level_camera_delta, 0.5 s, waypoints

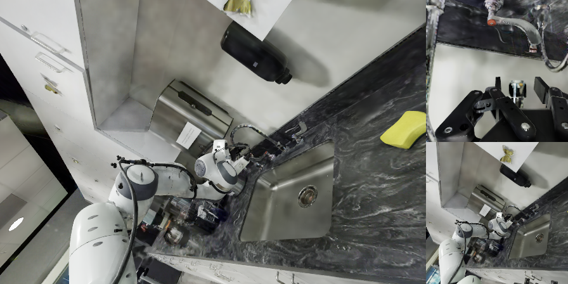R -167 289 1025, 31 50 81, -94 2 35, 53. Camera 484, -20 13 97, 55 84 0

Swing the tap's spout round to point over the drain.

R503503501499501503447
